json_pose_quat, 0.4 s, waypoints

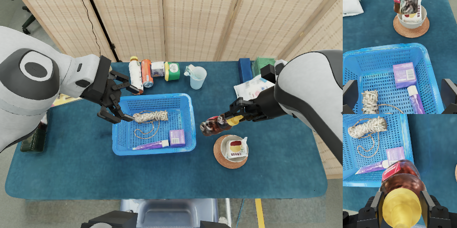R 446 -179 323, -1 49 -87, 1 -87 -49, 37. L 450 131 339, 2 -67 -74, -100 -3 0, 85. Camera 228 -14 834, 38 5 -92, 10 -99 -1
{"right": {"position": [0.446, -0.179, 0.323], "rotation": [0.253, -0.967, -0.007, 0.005], "gripper": 0.037}, "left": {"position": [0.450, 0.131, 0.339], "rotation": [0.250, 0.668, -0.652, 0.258], "gripper": 0.085}}

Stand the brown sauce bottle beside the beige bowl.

{"right": {"position": [0.436, -0.331, 0.271], "rotation": [0.091, -0.996, -0.013, 0.003], "gripper": 0.000}, "left": {"rotation": [0.251, 0.668, -0.651, 0.257]}}
